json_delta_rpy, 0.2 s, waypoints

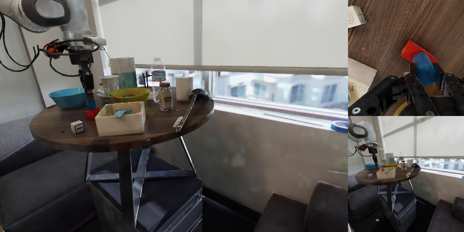R 435 41 83, 0 1 -100, 39 92 0, 29. Camera 66 -596 240, 76 54 -36, 56 -83 -5

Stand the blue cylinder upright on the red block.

{"arm": {"position": {"x": -0.8, "y": -1.9, "z": 0.6}, "rotation": {"roll": -0.4, "pitch": -0.1, "yaw": -0.5}, "grip": 0.00}}
